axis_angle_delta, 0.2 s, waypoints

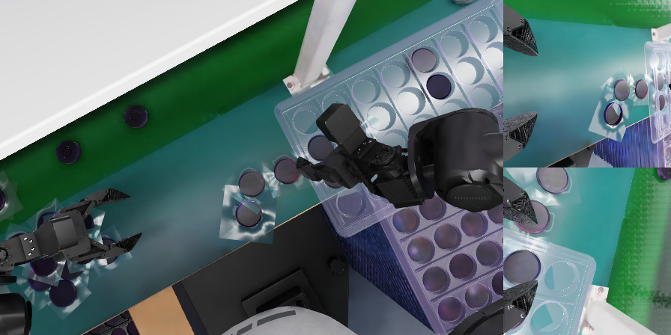R 269 -268 83, 43 14 -89, 28 -96 -1, 73. L 321 137 88, -11 -63 -77, -99 17 0, 74. Camera 247 -111 794, 6 -3 -100, -48 -88 -1

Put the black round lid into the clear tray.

right position: -1.1 3.7 -0.5; rotation: -0.31 0.46 -0.83 3.3; gripper: 7.4
left gripper: 7.5
